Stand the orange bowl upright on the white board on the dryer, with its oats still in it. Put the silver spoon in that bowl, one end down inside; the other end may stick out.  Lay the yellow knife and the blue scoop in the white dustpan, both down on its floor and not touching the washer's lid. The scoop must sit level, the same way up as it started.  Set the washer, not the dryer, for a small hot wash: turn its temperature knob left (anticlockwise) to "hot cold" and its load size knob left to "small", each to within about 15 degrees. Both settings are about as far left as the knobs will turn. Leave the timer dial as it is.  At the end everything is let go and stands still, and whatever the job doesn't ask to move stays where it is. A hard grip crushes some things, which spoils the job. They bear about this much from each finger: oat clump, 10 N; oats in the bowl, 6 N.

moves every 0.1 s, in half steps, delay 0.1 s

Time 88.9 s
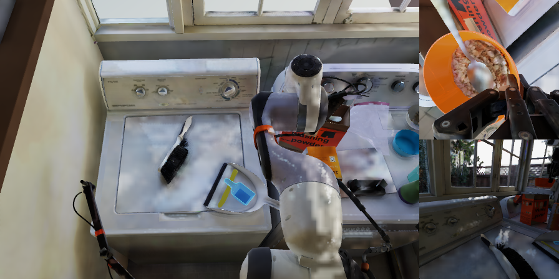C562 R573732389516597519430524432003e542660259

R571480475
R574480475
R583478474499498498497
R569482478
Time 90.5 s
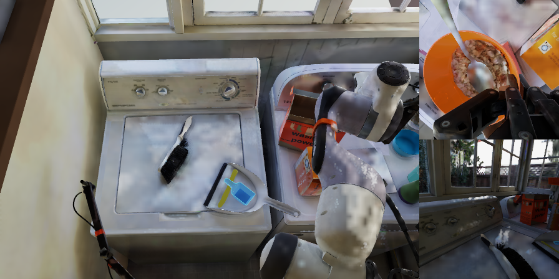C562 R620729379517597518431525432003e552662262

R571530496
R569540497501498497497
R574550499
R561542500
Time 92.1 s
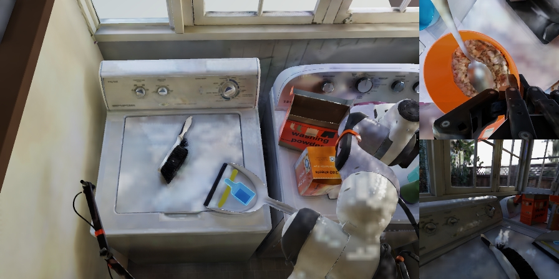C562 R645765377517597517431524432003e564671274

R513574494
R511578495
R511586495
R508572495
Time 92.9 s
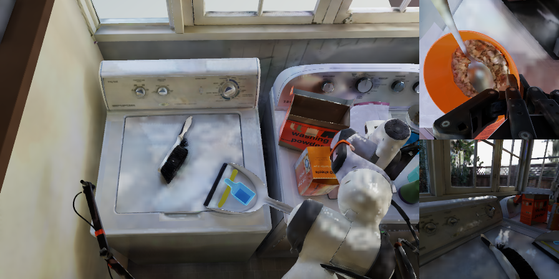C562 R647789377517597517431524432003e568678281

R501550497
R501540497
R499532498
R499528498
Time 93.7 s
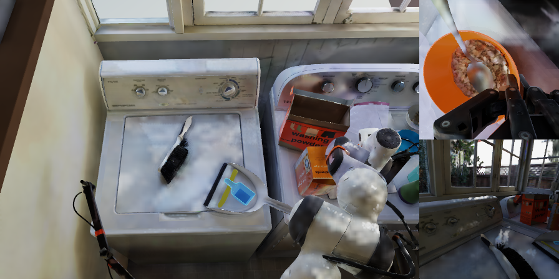C562 R647800376517597516431524432003e571683284

R499516498
R499516498
R499512498
R499506498
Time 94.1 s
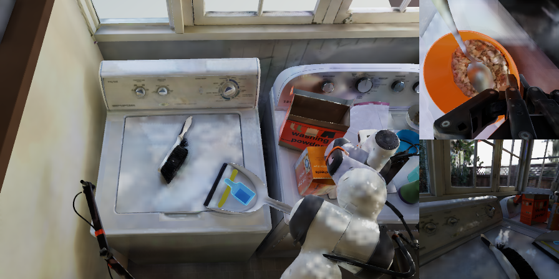C562 R647802376517597516431524432003e571683285

hold
hold
R498498497
R497500495
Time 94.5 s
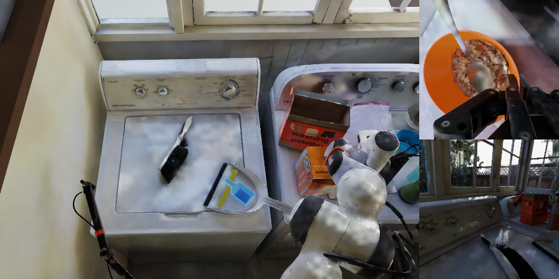C562 R648802377518597518431525432003e571684285

R497498495502500499523
R495496496500500500523
R495496496500500500521
R495496496500500500511
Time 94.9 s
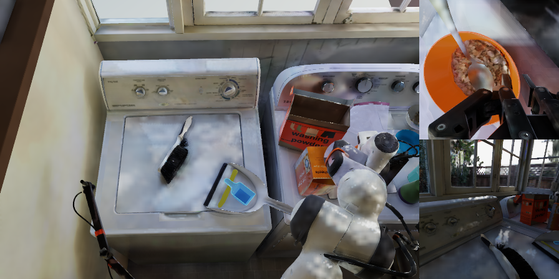C562 R648803377518597519432526432024e572683285

R495496496
R498498497
hold
hold
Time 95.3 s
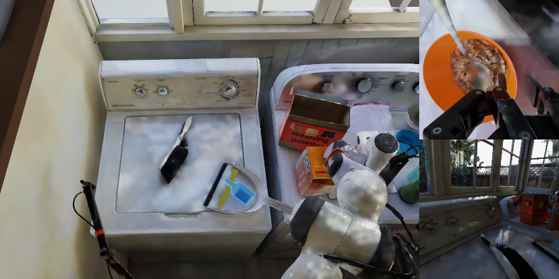C562 R647802376518597519431526432026e571683284

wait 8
R496482498
R494464494
R489430490499500498504
R484402482
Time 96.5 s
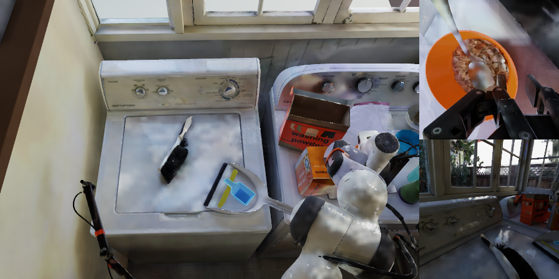C562 R647797377519596520432528432029e570680282

R482378478496500500537
R481366474494500501533
R486376473494500501540
R490392476494500501540
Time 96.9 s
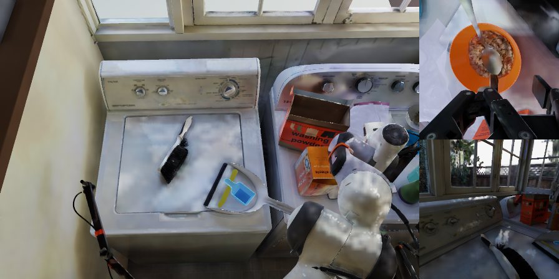C562 R646781377518596522432528432052e566675277

R494434478491502501533
R497470480491502501523
R500494486491502501514
R503504486493502500500
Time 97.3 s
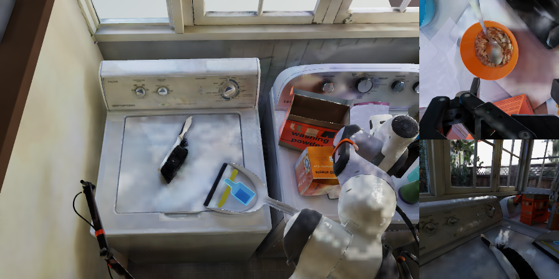C562 R644772375518596521432528432085e564671273

R504506488493502500500
R505504490493502500500
R503504493494502499500
R503500498
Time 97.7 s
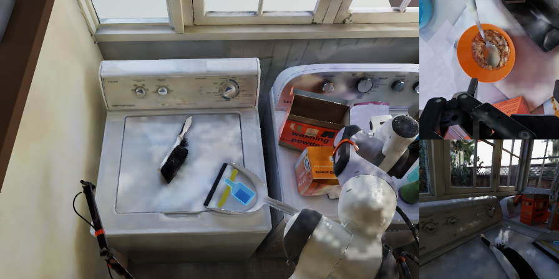C562 R645773374518597519432526431085e564671273

hold
hold
R502498503
R502498503
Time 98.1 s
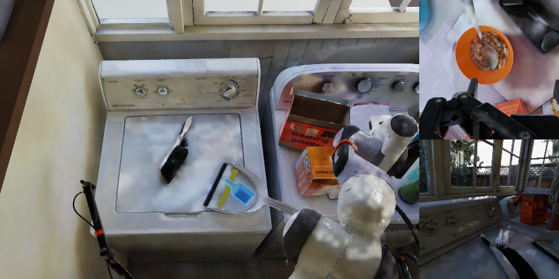C562 R645773373518597518432526432085e563671273

R502500503
hold
hold
hold
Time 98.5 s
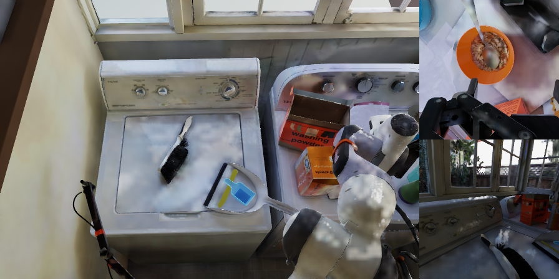C562 R645772374518597518432526432085e564671273

hold
hold
hold
hold
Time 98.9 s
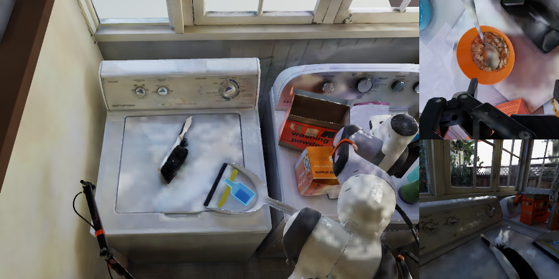C562 R645773374518597518432526432085e564671273

hold
hold
hold
hold
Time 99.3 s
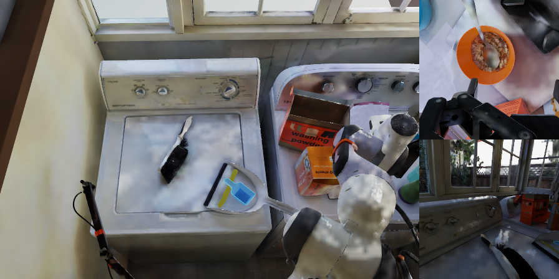C562 R645773374518597518432526432085e564671274

hold
hold
hold
hold
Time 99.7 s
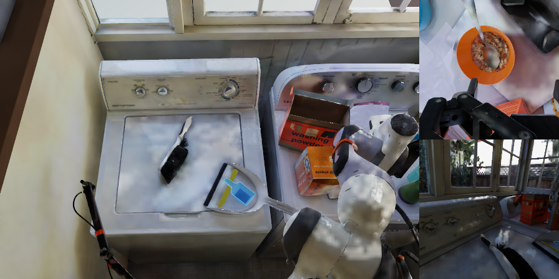C562 R645773374518597518432526432085e564671274

done
